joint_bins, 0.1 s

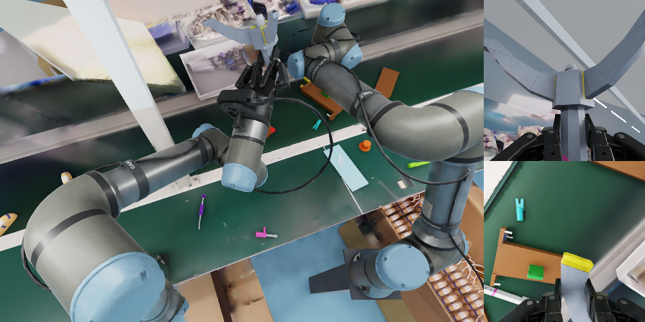R joints -67 -121 -74 -62 82 233, 755 -240 194, 23 -2 -97, 49 87 10, 31. L joints -131 -98 -113 50 115 -20, 431 -20 569, 91 -25 33, -38 -81 45, 32. Camera -80 39 1008, 46 1 -89, -1 -100 -2

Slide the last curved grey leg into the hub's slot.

121 148 111 135 122 121 0 128 128 128 128 128 128 0
